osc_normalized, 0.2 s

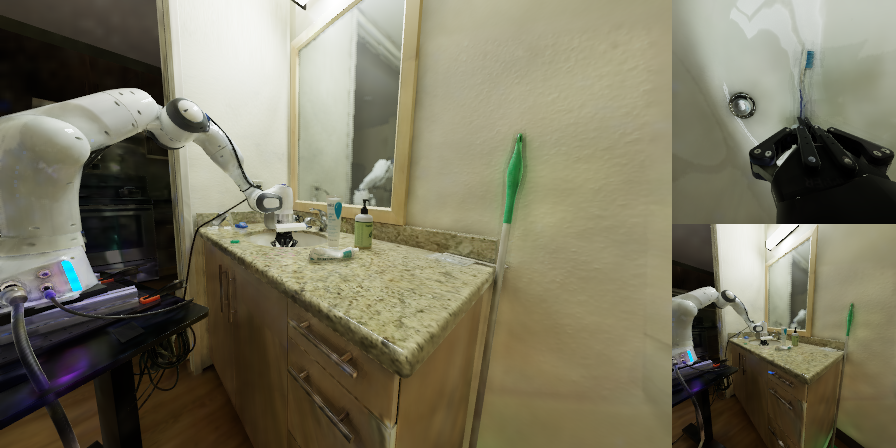R 651 -173 -116, 0 0 -100, -79 62 -1, 8. Camera -176 -797 202, 91 39 -14, 40 -92 3

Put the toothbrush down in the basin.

[-0.001, 0.000, -0.002, 0.000, 0.000, 0.000, 1.00]
